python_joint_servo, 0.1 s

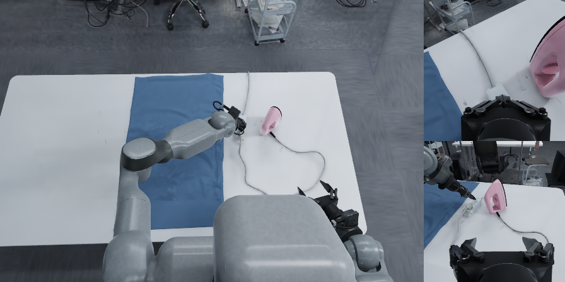R joints 44 -62 -106 137 42 -20 -18, 297 -333 204, 78 22 -58, 26 -97 -2, 89. L joints -6 -82 70 -57 -88 29 -17, 638 -124 45, 49 -38 -78, -62 -78 0, 0. Camera 31 48 1287, 38 -2 -93, -1 -100 2
right.servo_j([0.774, -1.076, -1.858, 2.394, 0.731, -0.346, -0.313])
right.gripper.move(0.089)
left.servo_j([-0.101, -1.437, 1.222, -0.989, -1.532, 0.506, -0.293])
left.gripper.move(0.000)

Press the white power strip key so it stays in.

left.servo_j([-0.108, -1.439, 1.236, -0.989, -1.545, 0.500, -0.291])
